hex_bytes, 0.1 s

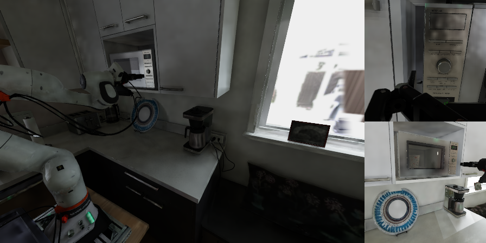R -289 25 923, 49 -3 87, -87 2 49, 89. Camera 646, -1 36 93, 100 2 0

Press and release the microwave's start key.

803803807800800800000
